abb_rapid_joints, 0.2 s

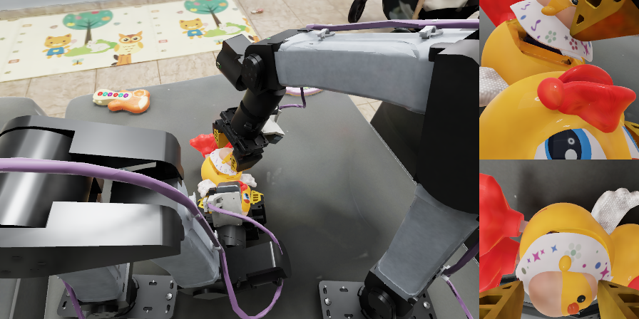R joints 39 104 80 -55 -18 97, 258 45 110, -6 34 -94, -84 -53 -14, 49. L joints -81 101 18 20 -73 -71, 190 38 46, 97 1 -26, 5 -99 16, 82. Camera -70 26 551, 58 0 -81, 3 -100 2
T_ROB_R: MoveAbsJ [39.3,104.3,79.5,-55.1,-17.6,97.1], vmax, fine, tool0;
T_ROB_R: g_MoveTo 48.7;
T_ROB_L: MoveAbsJ [-81.2,100.5,18.4,19.7,-73.1,-70.7], vmax, fine, tool0;
T_ROB_L: g_MoveTo 81.8;

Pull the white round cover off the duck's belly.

T_ROB_R: MoveAbsJ [38.5,102.3,82.9,-59.3,-18.6,96.5], vmax, fine, tool0;
T_ROB_R: g_MoveTo 30.2;
T_ROB_L: MoveAbsJ [-81.1,100.5,17.7,18.7,-73.9,-71.1], vmax, fine, tool0;
T_ROB_L: g_MoveTo 41.3;
